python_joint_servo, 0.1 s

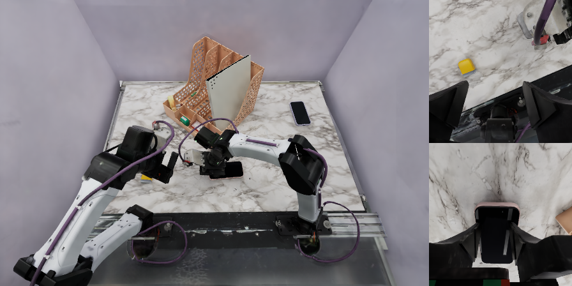R joints 55 114 83 -44 -12 -40, 221 36 37, -4 32 -95, 99 11 0, 44. L joints -25 49 58 -65 0 0, 169 227 194, 50 -24 -83, -44 -90 0, 85. Camera -110 44 851, 49 -1 -87, -1 -100 0
right.servo_j([0.962, 1.995, 1.453, -0.771, -0.205, -0.698])
right.gripper.move(0.044)
left.servo_j([-0.445, 0.850, 1.015, -1.135, 0.007, 0.008])
left.gripper.move(0.085)

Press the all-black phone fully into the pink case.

right.servo_j([0.961, 2.037, 1.440, -0.727, -0.187, -0.684])
right.gripper.move(0.043)
